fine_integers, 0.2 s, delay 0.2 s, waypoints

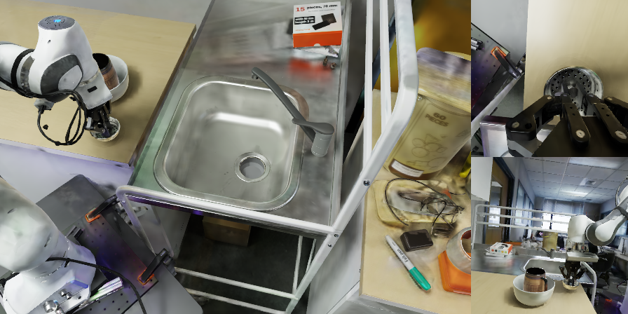R 300 210 31, -1 0 -100, 79 62 -1, 18. Camera 109 -500 809, 40 40 -82, 71 -71 0
29988,20956,3052,-13685,-28180,59,1792

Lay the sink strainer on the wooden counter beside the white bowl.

30159,20878,1345,-13762,-28205,-62,27
